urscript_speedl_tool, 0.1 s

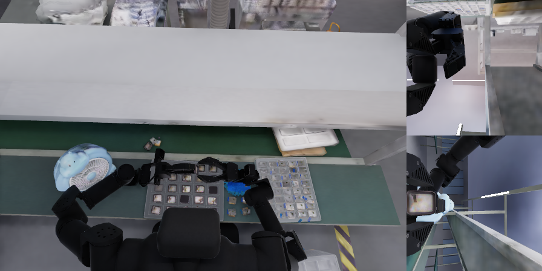R -4 944 264, -95 -30 2, 2 0 100, 56. L -29 952 267, 97 -26 -2, -26 -97 0, 45. Camera 1157, 1 91 41, 100 -1 0

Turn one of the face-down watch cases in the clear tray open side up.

speedl(in_tool([-0.008, -0.002, 0.015, 0.00, 0.00, 0.00]), a=5) # right
rq_move(123) # right
speedl(in_tool([0.000, 0.000, 0.000, 0.00, 0.00, 0.00]), a=5) # left
rq_move(165) # left
